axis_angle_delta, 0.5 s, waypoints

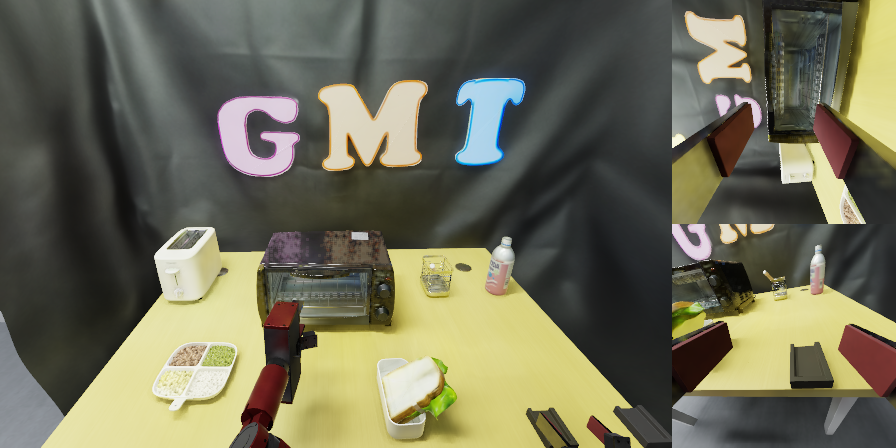R 442 -398 94, 98 9 -17, 6 -98 -18, 92. L 623 84 183, 99 -12 -11, -11 2 -99, 50. Base. Camera 85 1 640, 91 0 -41, 0 -100 -1

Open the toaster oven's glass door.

right position: 0.0 0.0 0.0; rotation: -0.96 0.15 -0.22 0.4; gripper: 9.2
left position: 5.2 -3.4 1.6; rotation: -0.01 -0.18 0.98 7.7; gripper: 5.0
base: 0.0 0.0 -0.2
